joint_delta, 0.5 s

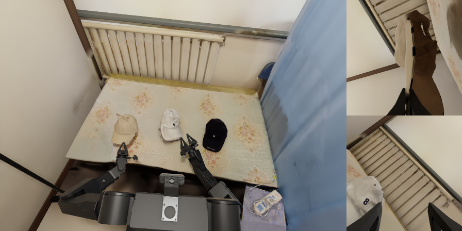R joints -17 20 40 -87 28 -21 -11, 492 -68 199, 79 49 35, 6 -64 76, 55. L joints 12 -52 -51 86 -66 21 -47, 453 349 124, 99 8 14, 10 39 -92, 4. Camera -118 -3 1204, 62 2 -79, 5 -100 2

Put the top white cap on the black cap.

R484519547505654557616501 L494531497435494542510496
